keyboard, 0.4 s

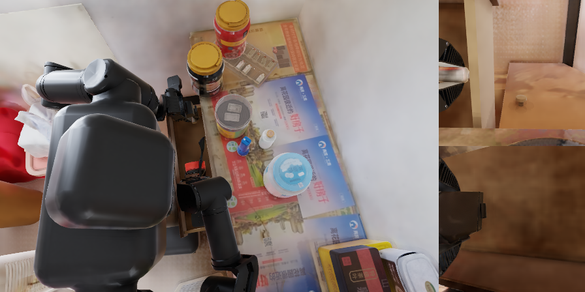R -93 986 149, -5 95 30, -99 0 -15, 62. L -116 1024 436, 22 96 15, 96 -24 15, 20. Camera 943, 0 96 29, 100 0 0

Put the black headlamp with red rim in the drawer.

R> a2 f44 w2 x15 L> f42 x10
